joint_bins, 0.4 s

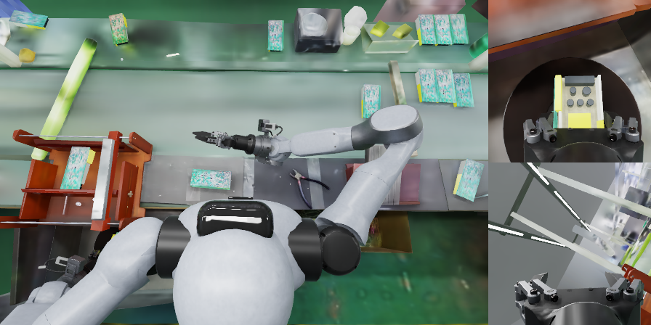R joints -149 -55 78 115 144 21 -58, 315 144 269, 4 94 35, 47 29 -83, 89. L joints 1 56 105 -108 -39 -15 25, -61 512 -71, 36 -12 -92, -31 -95 1, 74. Camera 59 -9 934, 25 0 -97, 1 -100 0

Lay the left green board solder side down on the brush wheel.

128 128 128 128 128 128 128 254 126 126 129 129 128 129 127 171
